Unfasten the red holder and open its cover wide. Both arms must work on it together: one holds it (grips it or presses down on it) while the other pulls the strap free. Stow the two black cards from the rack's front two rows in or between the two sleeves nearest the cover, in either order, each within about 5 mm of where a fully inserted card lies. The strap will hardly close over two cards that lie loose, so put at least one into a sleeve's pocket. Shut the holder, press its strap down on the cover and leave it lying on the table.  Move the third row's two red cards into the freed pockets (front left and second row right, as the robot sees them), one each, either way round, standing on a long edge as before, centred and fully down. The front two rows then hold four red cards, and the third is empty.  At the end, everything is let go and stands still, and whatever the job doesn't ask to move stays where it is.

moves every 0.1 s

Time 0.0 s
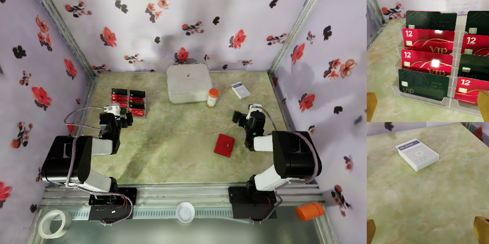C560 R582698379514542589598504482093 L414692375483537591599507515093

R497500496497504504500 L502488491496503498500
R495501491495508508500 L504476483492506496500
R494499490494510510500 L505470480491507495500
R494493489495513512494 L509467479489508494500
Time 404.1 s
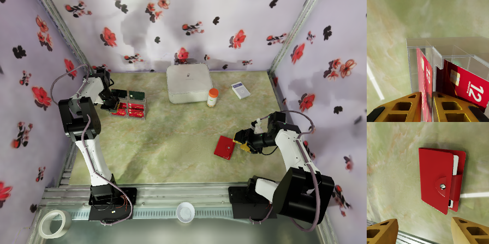C560 R560692332443578524572562469049 L406704385503600507512492599010

L501493500
L501495499
L501498499
L501499499
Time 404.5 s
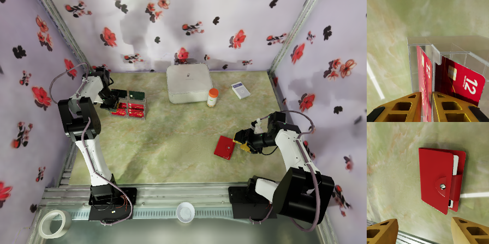C560 R560692332443578524572562469049 L406702385503600507511493599010

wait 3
L501494500
L501489500
L500478500501500500506
L499470499501500500506
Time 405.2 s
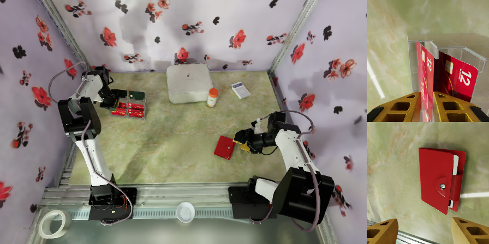C560 R560692332443578524572562469049 L406700385503600507511493599013

L499463493501500500519
L498458487500500500516
L498452481500500500528
L497444479502500500521
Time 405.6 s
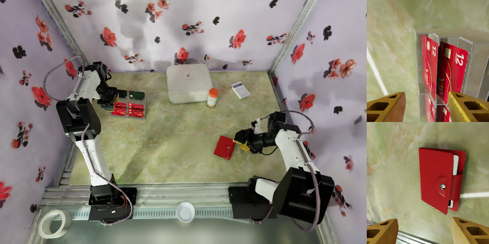C560 R560692332443578524572562469049 L407692383503600504511495599044

L497452484503500500511
L498466488
L497480492
L497488494
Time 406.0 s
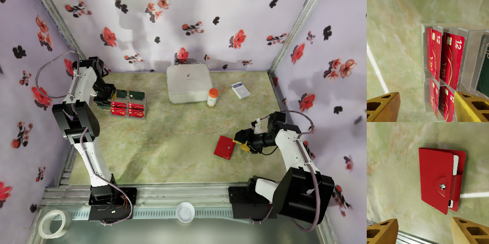C560 R560692332443578524572562469049 L407684381503600505511495599050

L497488496
L497488497
L497488498503500500500
L497489498
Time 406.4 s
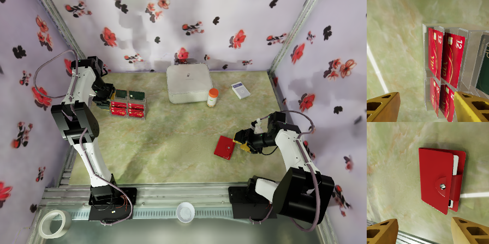C560 R560692332443578524572562469049 L407683380503600505511494599050

L498494499
hold
hold
L501502501
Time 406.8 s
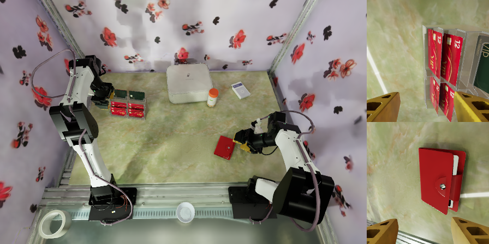C560 R560692332443578524572562469049 L406681380503600507511493599050

L501502501
hold
hold
hold
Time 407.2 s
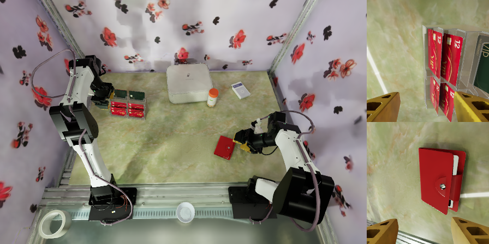C560 R560692332443578524572562469049 L406681380503600507511493599050

hold
hold
hold
hold
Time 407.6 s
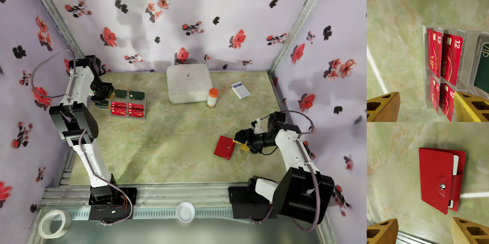C560 R560692332443578524572562469049 L406681380503600507511493599050

hold
hold
hold
hold
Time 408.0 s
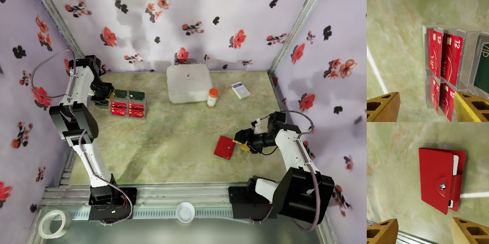C560 R560692332443578524572562469049 L406681380503600507511493599050

done
